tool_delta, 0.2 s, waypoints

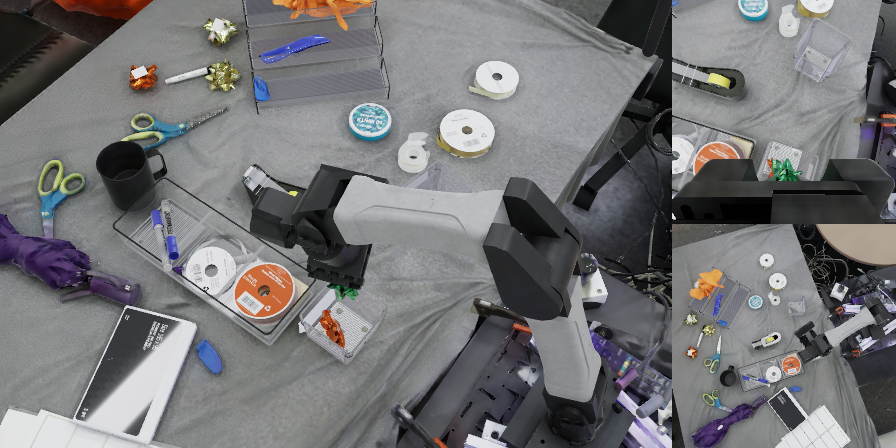R 11 1007 537, 20 89 41, 95 -6 -32, 24. Camera 1151, 0 85 53, 100 0 0

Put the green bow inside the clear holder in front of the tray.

R499512495501502506495
